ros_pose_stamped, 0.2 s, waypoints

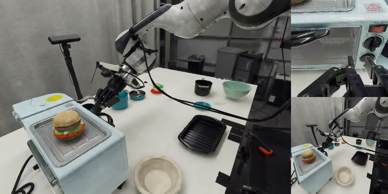R 763 154 155, 14 84 -53, 98 -18 -2, 26. Camera 291 501 488, 49 -74 -46, -84 -54 -3
pose: {position: {x: 0.7632, y: 0.1541, z: 0.1554}, orientation: {x: -0.675, y: -0.557, z: -0.366, w: 0.318}}
gripper: {position: 0.0256}

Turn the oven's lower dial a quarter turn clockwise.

pose: {position: {x: 0.7851, y: 0.1385, z: 0.1254}, orientation: {x: -0.619, y: -0.523, z: -0.448, w: 0.377}}
gripper: {position: 0.0319}
